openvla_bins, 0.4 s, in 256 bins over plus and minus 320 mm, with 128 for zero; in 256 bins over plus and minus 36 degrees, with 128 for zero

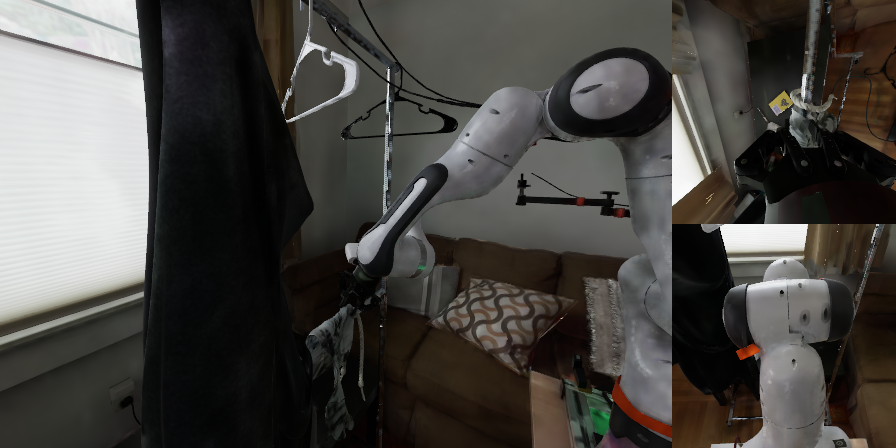R 37 246 796, -39 82 43, 72 56 -41, 36. Camera 840, 1 -98 -19

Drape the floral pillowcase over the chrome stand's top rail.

128 128 128 128 128 128 1
